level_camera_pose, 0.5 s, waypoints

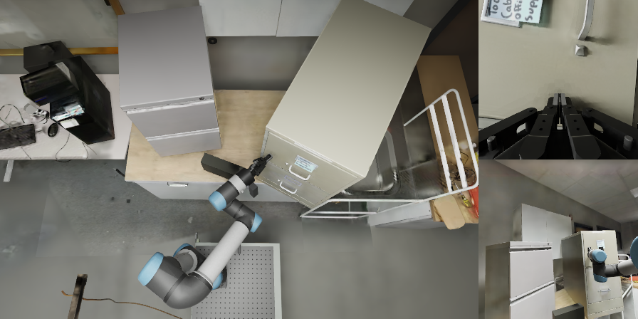R 122 1165 377, 75 3 66, 8 99 -14, 1. Camera 1720, 0 95 30, 100 0 0
R531791344575503566508599486001

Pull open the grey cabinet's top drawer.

R527787340575504566508599485042
